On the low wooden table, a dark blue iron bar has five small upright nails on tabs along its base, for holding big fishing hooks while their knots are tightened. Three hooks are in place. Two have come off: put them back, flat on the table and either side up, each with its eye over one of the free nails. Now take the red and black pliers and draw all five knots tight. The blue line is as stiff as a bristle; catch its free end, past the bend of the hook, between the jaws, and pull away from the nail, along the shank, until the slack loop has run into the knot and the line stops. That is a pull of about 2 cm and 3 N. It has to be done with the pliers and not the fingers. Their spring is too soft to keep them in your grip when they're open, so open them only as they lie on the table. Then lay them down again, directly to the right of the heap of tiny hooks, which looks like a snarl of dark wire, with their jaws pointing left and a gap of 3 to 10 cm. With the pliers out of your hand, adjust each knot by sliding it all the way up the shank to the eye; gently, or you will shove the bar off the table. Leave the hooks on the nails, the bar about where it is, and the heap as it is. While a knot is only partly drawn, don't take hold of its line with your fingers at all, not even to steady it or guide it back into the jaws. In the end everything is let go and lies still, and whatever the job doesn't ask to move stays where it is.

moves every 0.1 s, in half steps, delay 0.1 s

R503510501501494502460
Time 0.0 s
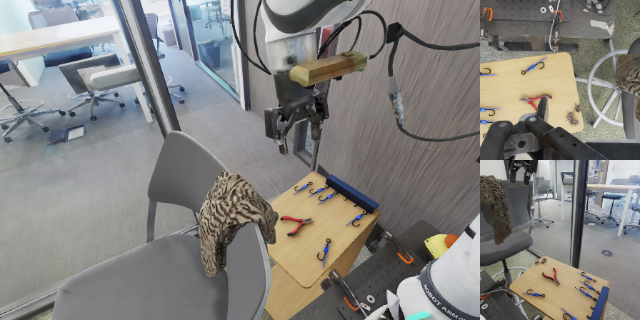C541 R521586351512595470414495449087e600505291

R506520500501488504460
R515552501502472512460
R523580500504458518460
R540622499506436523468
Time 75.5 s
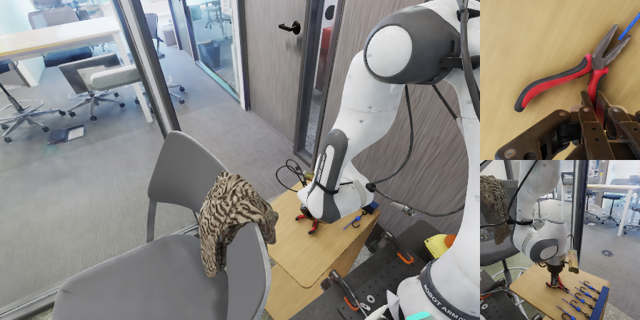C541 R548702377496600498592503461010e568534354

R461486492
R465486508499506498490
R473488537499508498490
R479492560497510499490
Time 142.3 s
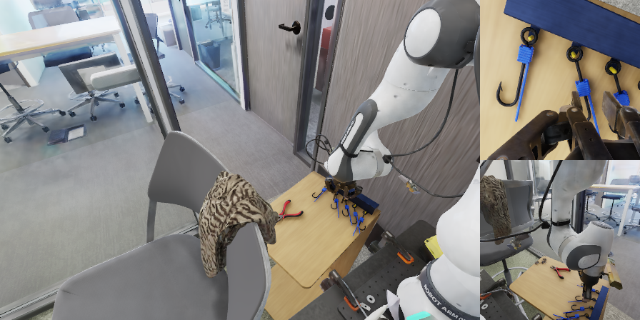C541 R577699402495600497586502449028e591533360

R492524520504500499493
R488520521504506499493
R481518524503520497500
R473518526501532497500
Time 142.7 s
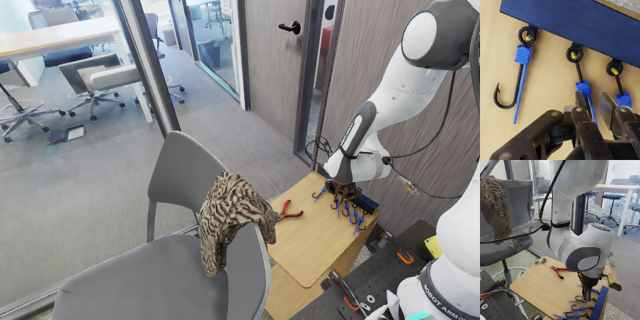C541 R577701403495600497585502448021e590534361

R466518529501542497500
R464520532501546497500
R470520530499540498500
R478520527499532496500
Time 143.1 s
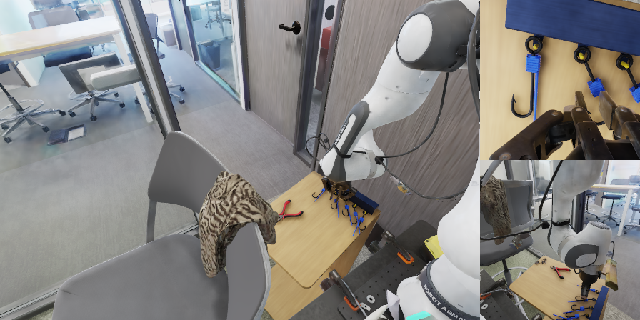C541 R573700405495600498574503433021e588535361

R488520521499520496500
R493520517499512496500
R498520513499508496500
R500520513499506496500
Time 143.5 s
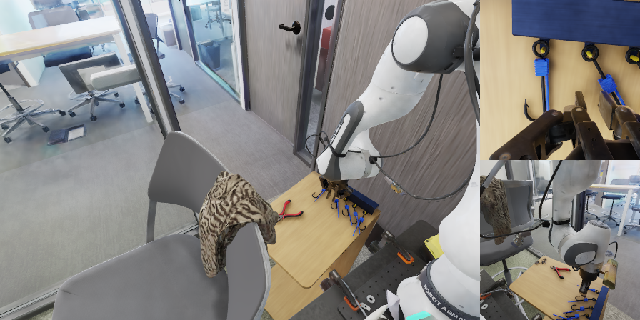C541 R571700406494600499568503427021e586535361

R500520513499506496500
R498518513499504496500
R498518511
R496514508
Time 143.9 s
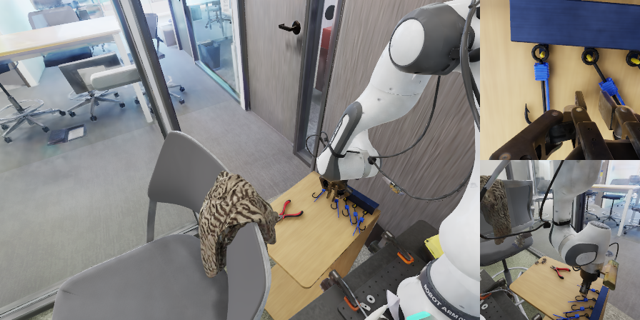C541 R571701407495600499567502425021e586536361

R499512503
R500512500
R500512500
R502512499
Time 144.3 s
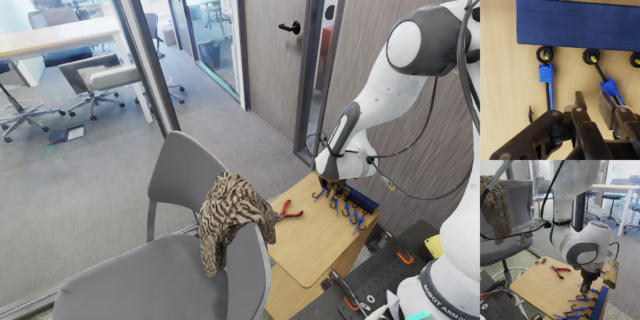C541 R571701408496600499566502425021e585536361

R502502499
R502490499
R502480499
R503468501
R508468497500492500510
R515470495500484500510
R523476488500470500507
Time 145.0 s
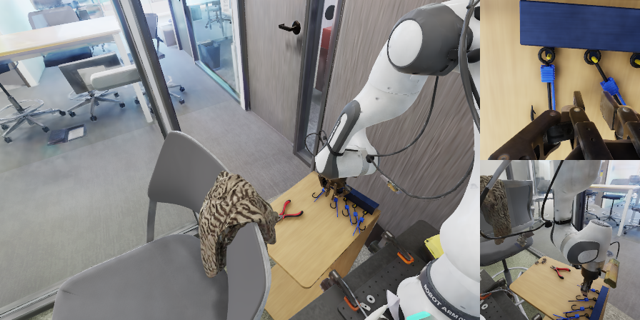C541 R571700408496600498567501425028e585536361

R534480482502458499500
R537484479503458501500
R536486477503462501500
R527488480503472501500
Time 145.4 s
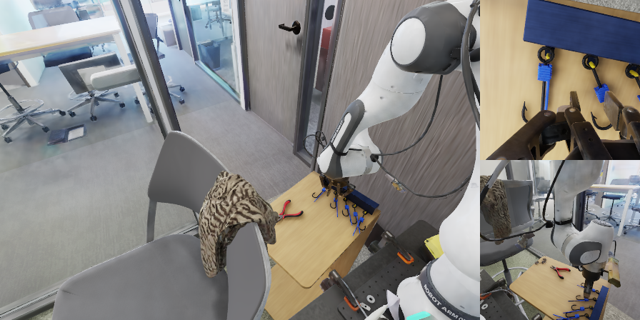C541 R574700408497600497577501436032e586535361

R516490484503480503500
R506488487503486503500
R502488489503490503500
R500496489503492503500
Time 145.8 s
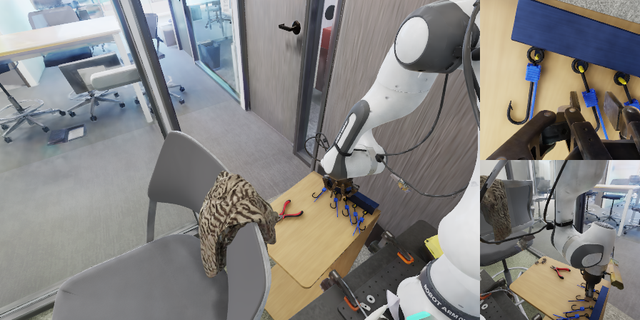C541 R577701407497600497581501442032e588535361

R499504490503492503500
R499512490503492503500
R499520492503492503500
R500516494505492502500
R499510498505494502500
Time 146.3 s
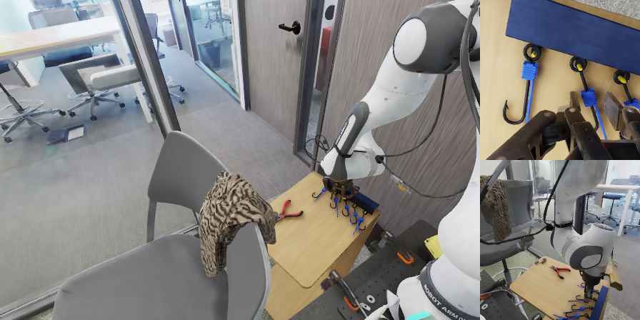C541 R577702405497600496581500442032e588536362

R499504503505494502500
R499500504505494502500
R498498505505494502500
R498498505505494502500
